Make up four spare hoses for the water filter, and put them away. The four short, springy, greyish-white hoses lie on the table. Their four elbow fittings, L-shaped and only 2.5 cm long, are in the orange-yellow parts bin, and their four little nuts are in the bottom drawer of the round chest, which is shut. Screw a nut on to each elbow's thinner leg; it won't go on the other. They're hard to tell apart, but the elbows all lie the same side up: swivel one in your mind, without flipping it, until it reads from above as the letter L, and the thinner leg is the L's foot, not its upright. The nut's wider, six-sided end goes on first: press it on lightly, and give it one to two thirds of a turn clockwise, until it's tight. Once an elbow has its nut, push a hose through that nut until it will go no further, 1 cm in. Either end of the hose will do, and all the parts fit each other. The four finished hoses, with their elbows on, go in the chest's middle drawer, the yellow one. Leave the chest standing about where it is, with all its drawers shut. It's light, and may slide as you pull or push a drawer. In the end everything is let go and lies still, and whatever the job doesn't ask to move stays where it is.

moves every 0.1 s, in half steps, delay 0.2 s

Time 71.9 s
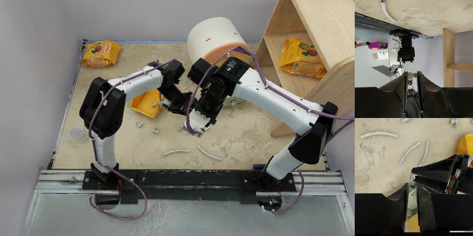C564 R519672338473596490416482551014 L518685343564567462555496584019

R497508503
R497512508
R497518508
R495522509
R494520507
R495516509
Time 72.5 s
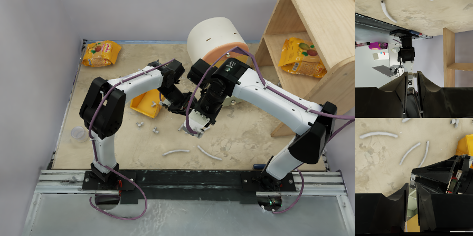C564 R519674338474596489416482551014 L518685343564567462555495583019

R495514509
R497514508
R497516508
R497518508
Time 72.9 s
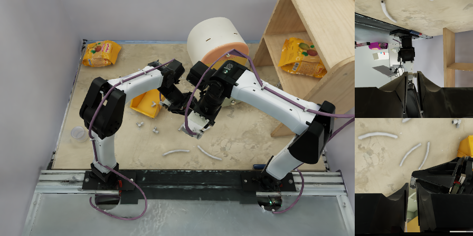C564 R518676338473596489416482551014 L518685343564567462555495583019

R499514507
R499508507
R500506504
R500504504
